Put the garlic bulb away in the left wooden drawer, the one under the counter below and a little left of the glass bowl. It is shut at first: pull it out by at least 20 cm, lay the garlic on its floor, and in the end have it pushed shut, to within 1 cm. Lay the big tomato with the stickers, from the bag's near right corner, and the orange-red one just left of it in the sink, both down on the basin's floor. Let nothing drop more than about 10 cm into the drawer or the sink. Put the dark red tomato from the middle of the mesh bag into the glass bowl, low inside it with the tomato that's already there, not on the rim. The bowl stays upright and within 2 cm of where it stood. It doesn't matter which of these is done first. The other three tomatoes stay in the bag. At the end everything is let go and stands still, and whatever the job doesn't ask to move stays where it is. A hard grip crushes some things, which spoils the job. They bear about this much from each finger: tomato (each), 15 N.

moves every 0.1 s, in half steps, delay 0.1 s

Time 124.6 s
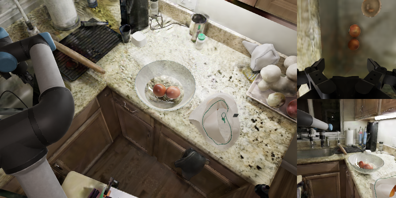C559 R355730401508598484421516559085

done
